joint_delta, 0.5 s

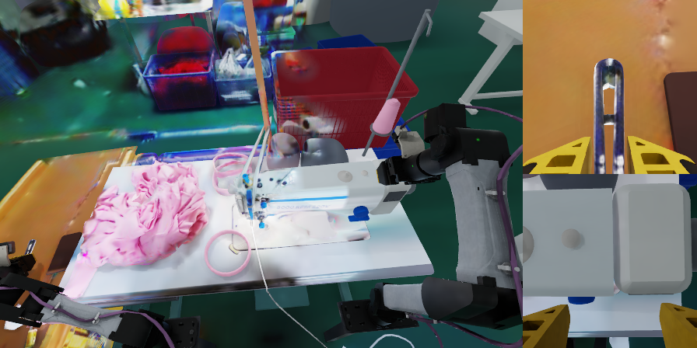R joints -13 77 98 -84 -6 -12, 272 -357 399, 46 0 -89, 0 -100 0, 55. L joints 74 174 153 -41 51 54, 292 868 52, 83 7 -56, 11 -99 3, 18. Camera -91 11 907, 62 -3 -78, -8 -100 -3

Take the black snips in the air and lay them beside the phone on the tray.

R500500499500500500501 L505554534522477492482
